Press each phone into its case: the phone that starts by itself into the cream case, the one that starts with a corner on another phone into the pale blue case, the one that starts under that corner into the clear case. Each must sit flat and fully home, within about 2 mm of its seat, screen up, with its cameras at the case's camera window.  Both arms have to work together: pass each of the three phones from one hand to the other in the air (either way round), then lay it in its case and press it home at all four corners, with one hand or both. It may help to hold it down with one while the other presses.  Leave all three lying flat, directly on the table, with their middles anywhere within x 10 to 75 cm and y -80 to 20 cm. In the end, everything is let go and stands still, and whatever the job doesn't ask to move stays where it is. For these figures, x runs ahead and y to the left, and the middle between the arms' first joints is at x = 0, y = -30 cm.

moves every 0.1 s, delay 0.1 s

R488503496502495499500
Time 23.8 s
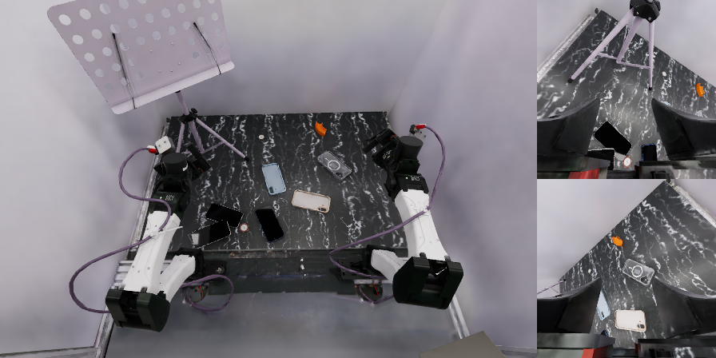C560 R589678380509539592578555469086 L430679369480540590588466535085

R475506492503489498500
R462508489505483497500
R454502489509479496500
R459495492511481496500
R458494492511480495500
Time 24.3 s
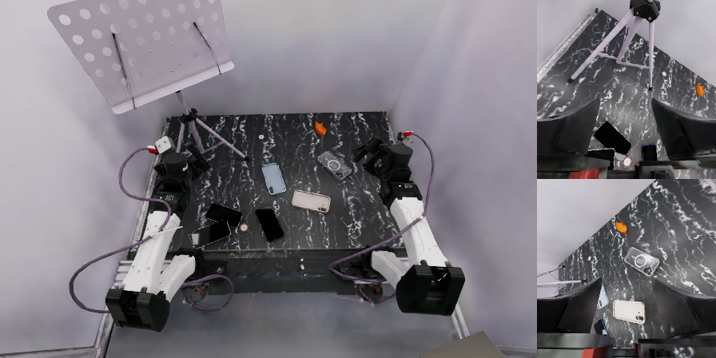C560 R581684377500541591581554476086 L430679369480540590588466535085

R457495493512480495500
R460495493511481495500
R459497492511480496500
R458495492512480496500
R461495493512481496500
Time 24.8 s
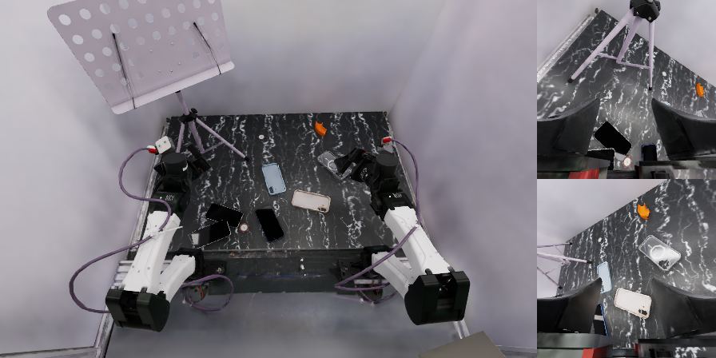C560 R564688372478535591586551501086 L430679369480540590588466535085

R458495492512480496500
R457495492512479496500
R460494492512481497500
R458497492512480497500
R457500491511480497500
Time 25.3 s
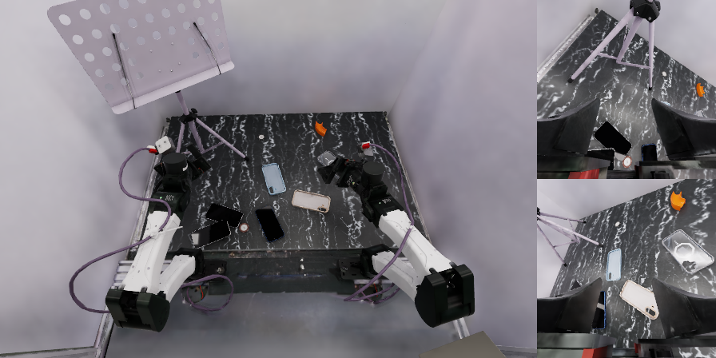C560 R549691368459530586585547524086 L430679369480540590588466535085

R460499492511481497500
R458499491511480497500
R457498492512480498500
R459497492511481498500
R457499490511480498500
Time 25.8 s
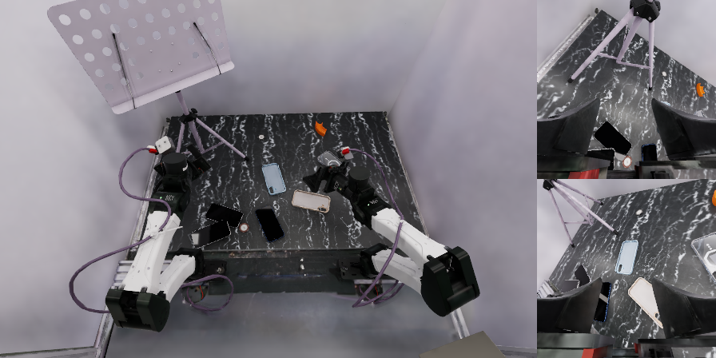C560 R534696364441527576579542545086 L430679369480540590588466535085

R457498490512479499500
R459497491512481499500
R458499489512480499500
R456498488512479499500
R459496489512480500500
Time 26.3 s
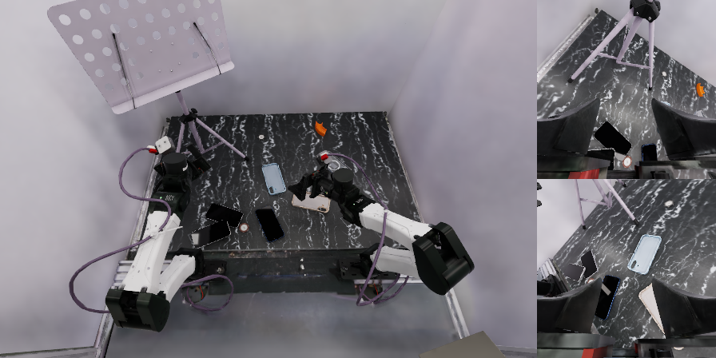C560 R520701360427526563568536564086 L430679369480540590588466535085

R457495490512479500500
R454490491514479501500
R455485493514480502500
R452485492514479503500
R452486491514478503500
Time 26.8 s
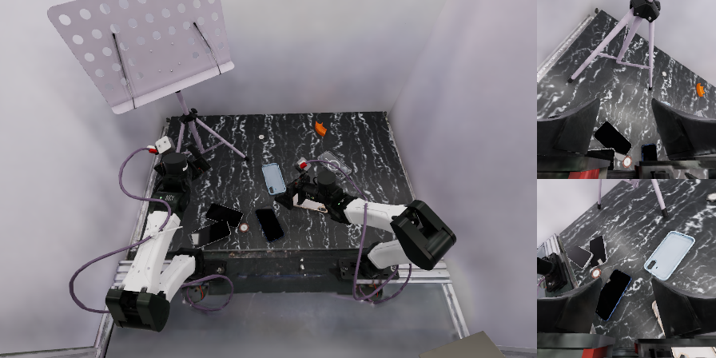C560 R506708355416529546553531579086 L430679369480540590588466535085

R455486492513480503500
R454489490513479502500
R453490488513478502500
R456490489512479503500
R455493487512478502500
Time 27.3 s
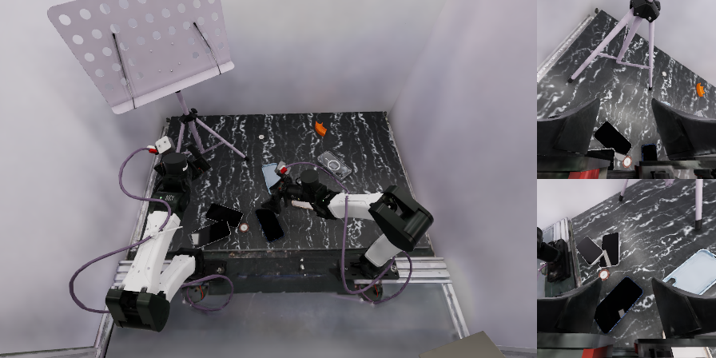C560 R493710352409528530537524590086 L430679369480540590588466535085

R455495485511478502500
R457493486511479502500
R456497483510478501500
R457501481510477500500
R461502482508479500500
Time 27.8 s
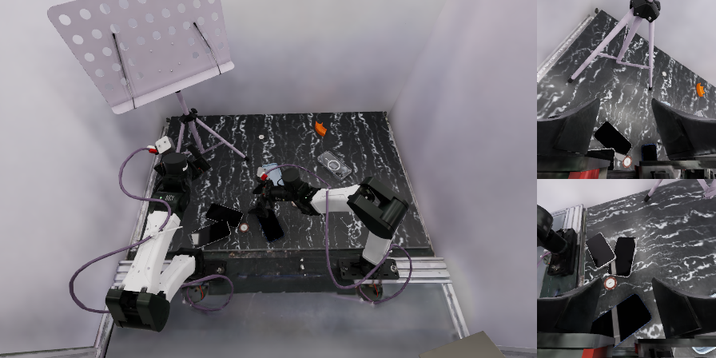C560 R476713347404528509513515598086 L430679369480540590588466535085

R461506478508478499500
R462508475507477498500
R465505477507479499500
R465507474507478499500
R470508473506479498500
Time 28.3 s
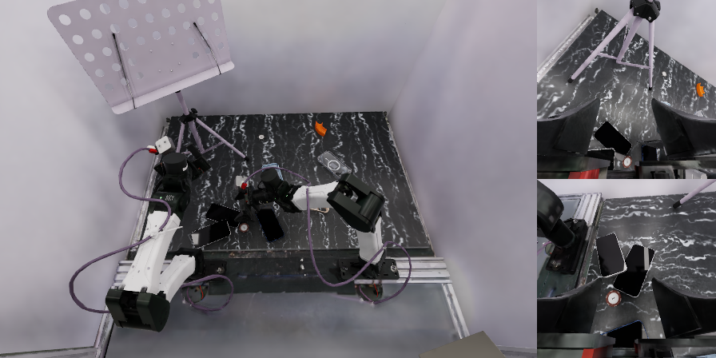C560 R462717341405530489491508599086 L430679369480540590588466535085

R470507474506480498500
R478505478504484499500
R483504480504486499500
R487504482503487500500
R486502484503488500500
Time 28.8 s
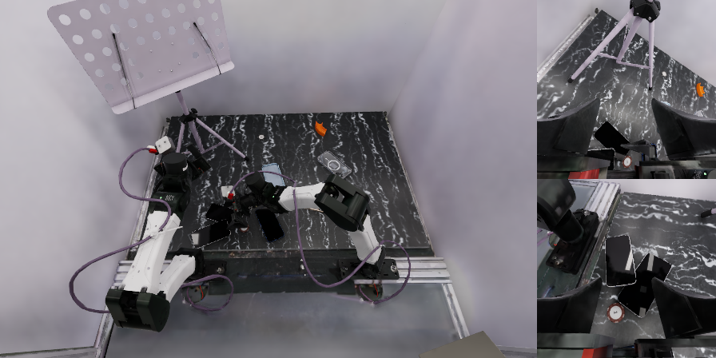C560 R453721335409535475475504597086 L430679369480540590588466535085

R487501483502488500500
R488500484502489500500
R491498487502491501500
R492499488501493501500
R492501488501494502500
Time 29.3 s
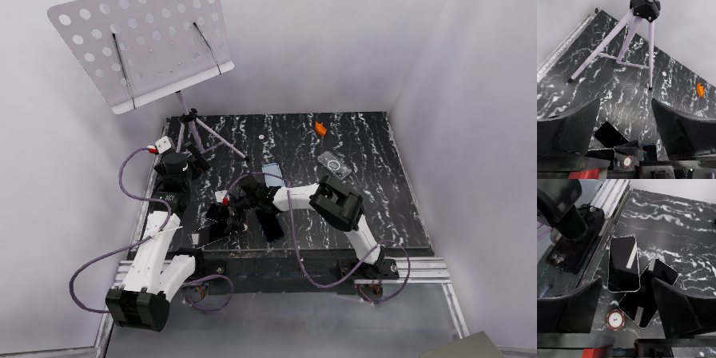C560 R450723332412537469468502595086 L430679369480540590588466535085

R491501488500494502500
R491500489501494502500
R491496491501495503500
R491492494501495504500
R492490495501496504500
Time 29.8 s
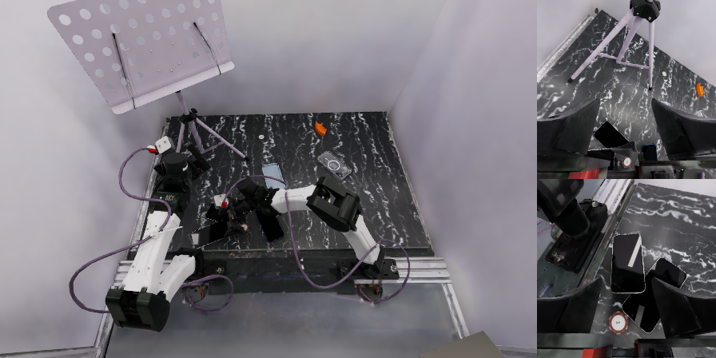C560 R450726330414538467466503594086 L430679369480540590588466535085

R492491495501496504500
R492491495501496504500
R493492495501496503500
R495495496501497502500
R498498498
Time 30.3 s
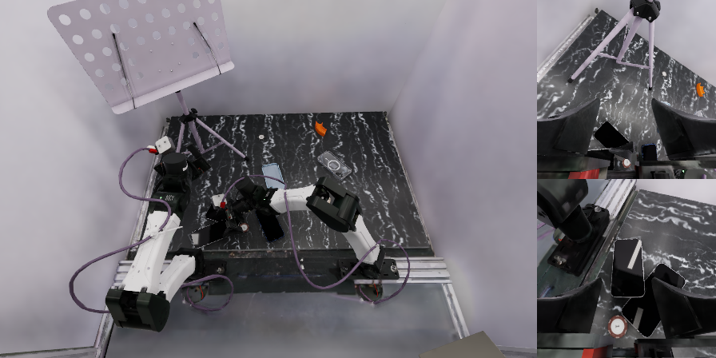C560 R448724329413537466464502593086 L430679369480540590588466535085

hold
hold
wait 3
R500504500
R499509500501501499500
R497516500503501498500
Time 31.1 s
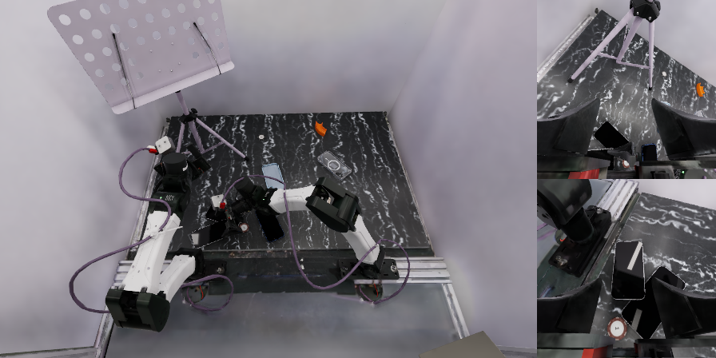C560 R448724328414536464462501593086 L430679369480540590588466535085

R496520500504502498500
R496515501505502498500
R495512504505503499500
R494509506506503500500
R495508507505504500500
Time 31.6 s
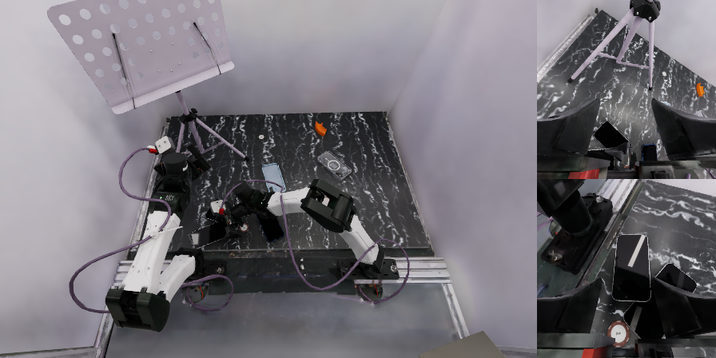C560 R447730326415539464461500592086 L430679369480540590588466535085

R496509506504503500500
R497508505503503500500
R497506505503503500500
R497506505503503501500
R497506505503503501500
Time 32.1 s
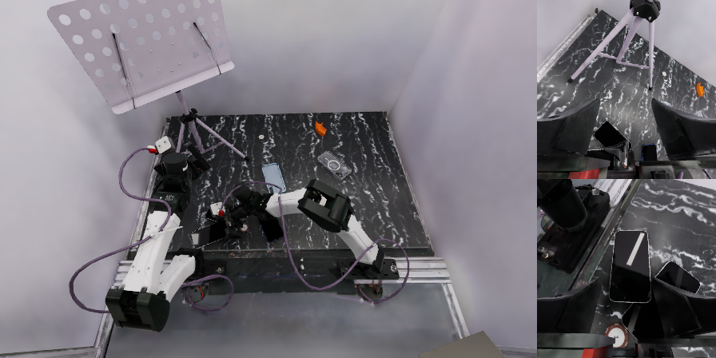C560 R447733327416540465461499592086 L430679369480540590588466535085

R497506505503503501500
R498507504502503500500
R499506504502503500500
R499505504502503500500
R499504504502503500500
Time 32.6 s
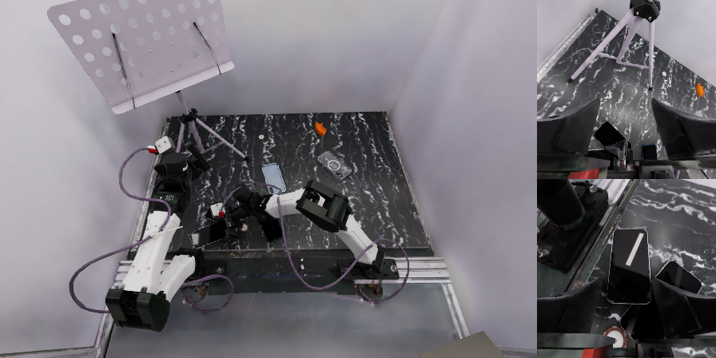C560 R446735327415540465461498592086 L430679369480540590588466535085

R500503504502503500500
R500503503502503500500
R500503503502503499500
R500504503501503499500
R501504502
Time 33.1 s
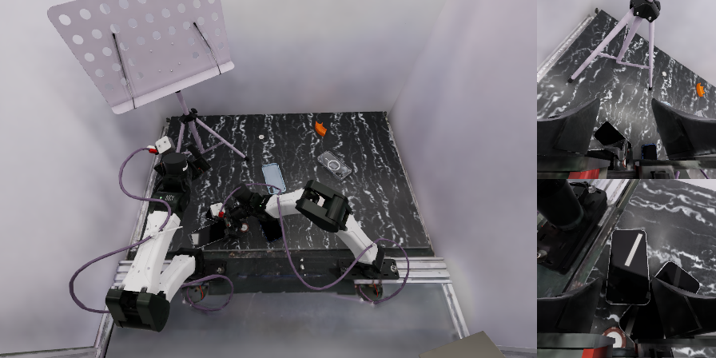C560 R446735327415540466462497593086 L430679369480540590588466535085

R501503502
R502503501
R503504500
R503503499
R502503499
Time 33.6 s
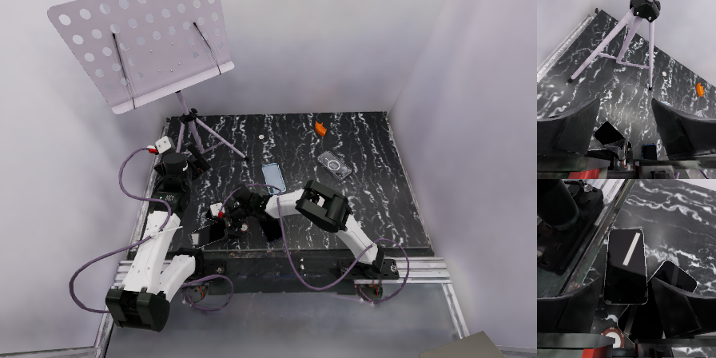C560 R446735328414540468464496593086 L430679369480540590588466535085

hold
hold
hold
R501500500500500500470
R501500500500500500470
R501500499500500500479
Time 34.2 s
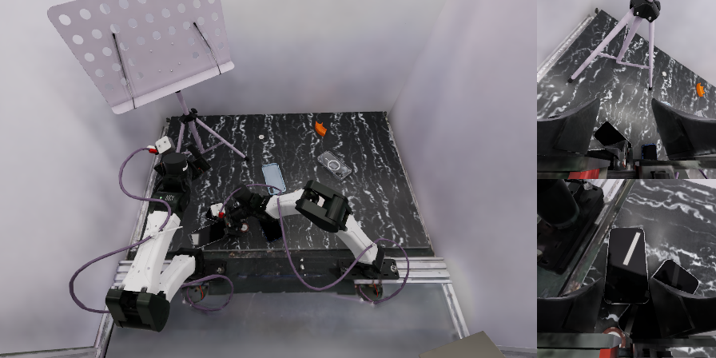C560 R446735328414541468464496593077 L430679369480540590588466535085

R501500500500500500485
R501500500500500500485
R501500500500500500485
hold
hold
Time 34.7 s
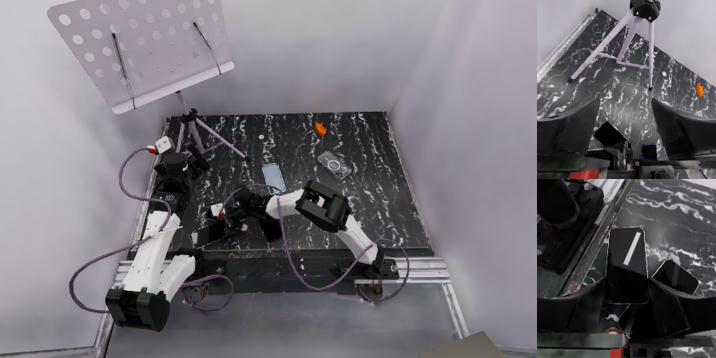C560 R446735328414540468464496593072 L430679369480540590588466535085

R503490501499503499490 L510506501495499500500
R505479502499506500490 L519511502490498499500
R512472506499514500490 L530517503484496498500
R516464510499521500490 L533515503482493498500
R511463511500519502490 L521508501487492498500
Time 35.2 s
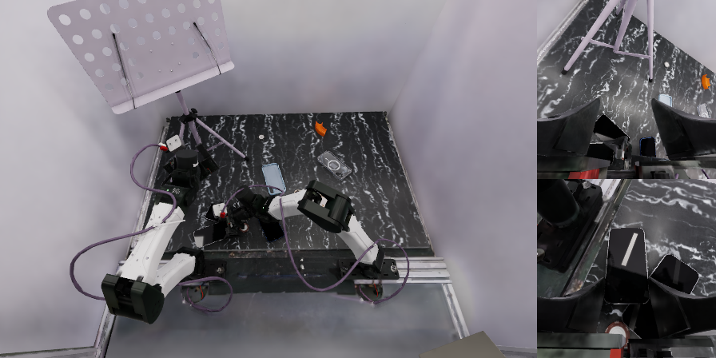C560 R448735328414541471467497594072 L436684369482548586588469536085

R508459516501521505490 L520509497486490499500
R508455520503523507490 L521510496485489499500
R505455518504519509490 L518506498487491499500
R507453521504521509490 L523512497485492499500
R507452523505523511490 L522514494483490499500
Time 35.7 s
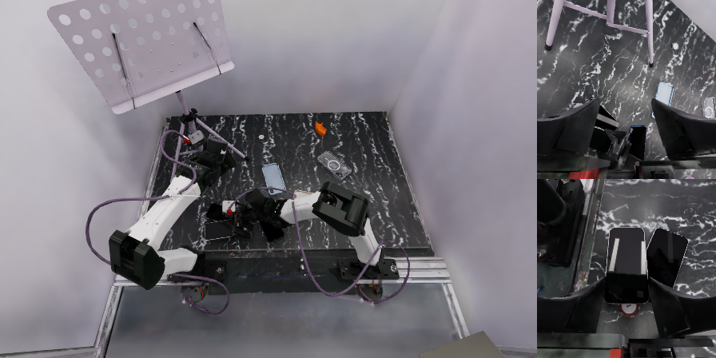C560 R458733330412548493492501600072 L450691371479567571586478546085

R505454520505519511490 L518508496487491500500
R507452522505521512490 L524512494485492500500
R509452525505523512490 L522514490483492500500
R505454522506520512490 L519508492486493500500
R507451523506521513490 L524512490484494500500
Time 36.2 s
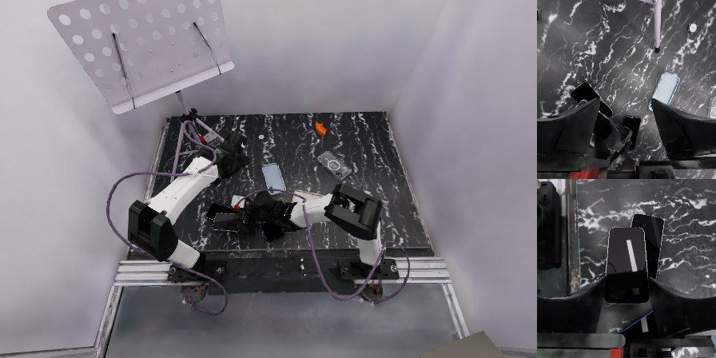C560 R467730335414549514516500599072 L460697372476579556582486555085

R508449524507523514490 L526515485481493499500
R505453520506519513490 L522510487484494499500
R509453522506522513490 L521511485484495499500
R510453525507524514490 L516510480484495500500
R518455527507528513490 L514505481488496500500
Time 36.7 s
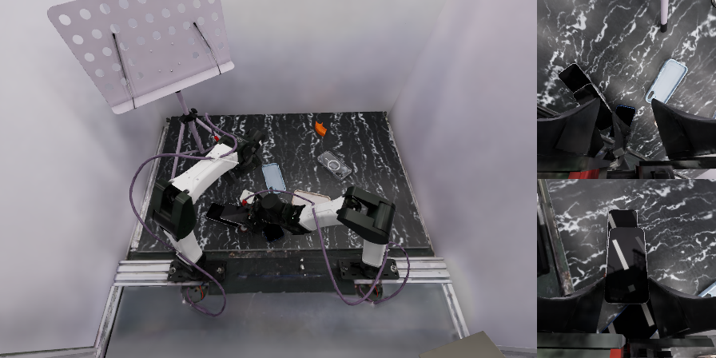C560 R475727339419548533537498593072 L470703370474588539579496561085

R518456527507528513490 L512503483492497500500
R512455525507523513490 L505501484494498501500
R509458523506521513490 L501498488496498501500
R507461520506518512490 L498497492497498502500
R507464518505516512490 L498497493498499502500
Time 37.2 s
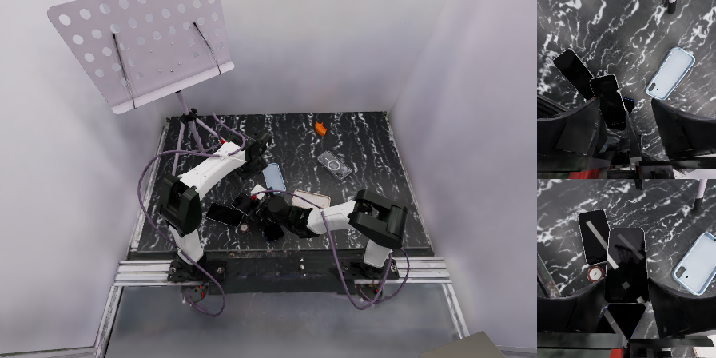C560 R484724345430546554559496580072 L475705367475591532578499563085

R506465515505514511490 L498497494498499502500
R504465514505512511490 L498497494
R502466514506512510490 L498497496
R502467513505511510490 L498497498
R503469512505511509490 L498499499
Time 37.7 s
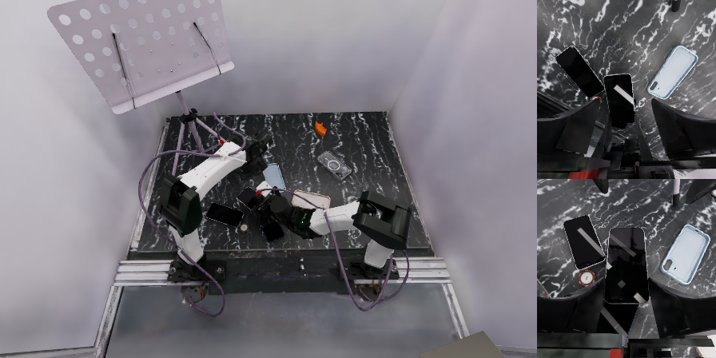C560 R488723348436544563569496572072 L475705365474591531577501564085

R503469510505510509490
R500470509505508509490
R498470508505506509490
R496471507505504509490
R495471506505504508490
